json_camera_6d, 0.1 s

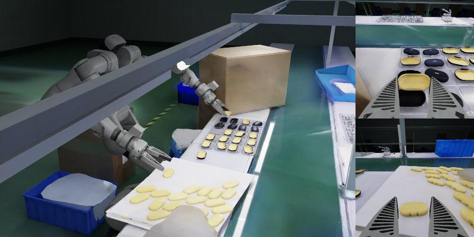R -56 198 1573, 86 49 -13, -32 33 -89, 82. L 306 -37 2246, 73 68 -5, -34 30 -89, 79. Camera 803, 0 -94 -34
{"right": {"position": [-0.056, 0.198, 1.573], "rotation": [0.396, -0.807, -0.439, -0.317, 0.328, -0.890], "gripper": 0.082}, "left": {"position": [0.306, -0.037, 2.246], "rotation": [0.596, -0.664, -0.452, -0.341, 0.301, -0.891], "gripper": 0.079}}

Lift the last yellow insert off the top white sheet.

{"right": {"position": [-0.058, 0.204, 1.574], "rotation": [0.399, -0.805, -0.439, -0.314, 0.330, -0.890], "gripper": 0.083}, "left": {"position": [0.308, -0.033, 2.253], "rotation": [0.594, -0.662, -0.456, -0.339, 0.308, -0.889], "gripper": 0.067}}
